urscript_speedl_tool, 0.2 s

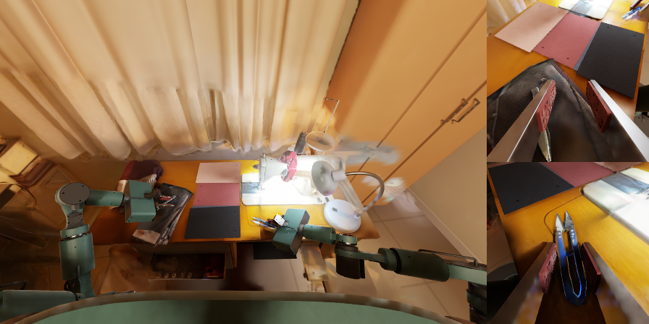R 100 655 273, -65 64 41, 54 1 84, 26. L -297 586 334, 63 70 33, 47 -1 -88, 32. Base. Camera 670, 0 73 69, 100 0 0

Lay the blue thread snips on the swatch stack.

speedl(in_tool([0.038, 0.000, -0.025, -0.02, -0.03, -0.02]), a=5) # right
rq_move(255) # right
speedl(in_tool([0.128, 0.079, 0.102, -0.73, -0.01, 0.71]), a=5) # left
rq_move(151) # left
set_base([0.000, 0.000, 0.00])
